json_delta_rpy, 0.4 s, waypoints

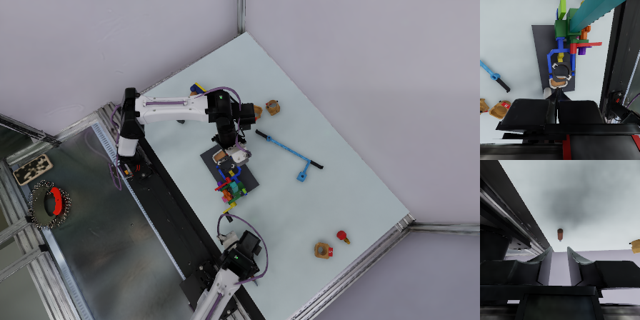R 134 -332 56, -1 -25 -97, 100 -7 1, 33. L 322 61 146, -19 -46 -87, -98 9 17, 0. Camera 217 -169 955, 15 21 -97, 81 -59 0

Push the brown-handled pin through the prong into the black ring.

{"right": {"position": {"x": 0.7, "y": -11.1, "z": -41.7}, "rotation": {"roll": -0.2, "pitch": -0.1, "yaw": -0.4}, "grip": 0.41}, "left": {"position": {"x": 0.1, "y": 0.0, "z": 0.0}}}
